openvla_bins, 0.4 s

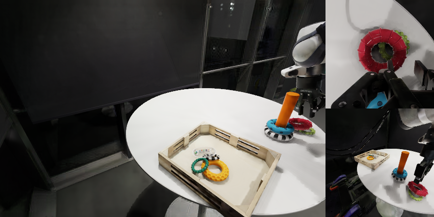R 612 21 667, 20 94 29, 35 21 -91, 37. Camera 444, -4 -88 -47

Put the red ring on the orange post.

133 149 137 126 126 131 109
